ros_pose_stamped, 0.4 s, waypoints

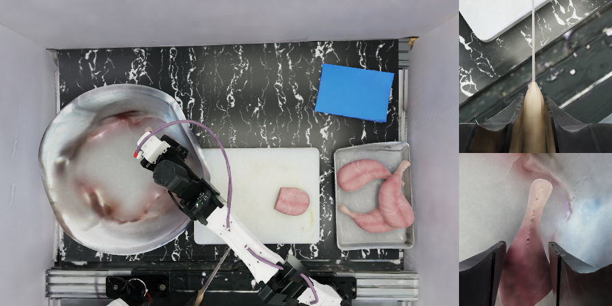R 453 205 84, 57 64 -52, 75 -67 -1, 48. L 26 91 105, 65 -42 -64, -54 -84 -1, 20. Camera 455 0 852, -2 1 -100, 0 -100 -1
right_pose: {position: {x: 0.4529, y: 0.2054, z: 0.0845}, orientation: {x: -0.797, y: -0.354, z: -0.446, w: 0.205}}
right_gripper: {position: 0.0476}
left_pose: {position: {x: 0.0255, y: 0.0909, z: 0.1052}, orientation: {x: 0.867, y: -0.257, z: 0.409, w: 0.118}}
left_gripper: {position: 0.0200}

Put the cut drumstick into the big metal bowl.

right_pose: {position: {x: 0.4605, y: 0.2205, z: 0.0745}, orientation: {x: -0.781, y: -0.353, z: -0.468, w: 0.215}}
right_gripper: {position: 0.0045}
left_pose: {position: {x: 0.0257, y: 0.0909, z: 0.1054}, orientation: {x: 0.867, y: -0.257, z: 0.410, w: 0.118}}
left_gripper: {position: 0.0000}
